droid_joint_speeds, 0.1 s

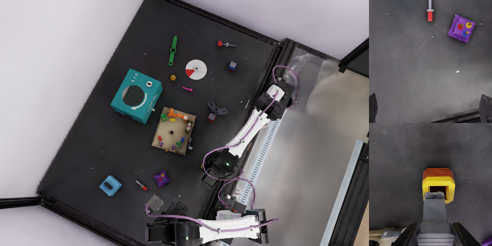R joints 77 129 113 -70 14 -107, 144 130 80, 25 1 -97, -5 100 0, 25. L joints 29 69 79 -84 15 42, 217 373 241, 36 -10 -93, -26 -97 0, 80. Camera 192 275 1369, 9 -20 -98, -90 -43 0

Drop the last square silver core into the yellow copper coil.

[0.00, -0.01, -0.02, 0.02, 0.00, 0.00, 1.00, 0.00, 0.00, 0.00, 0.00, 0.00, 0.00, 0.07]
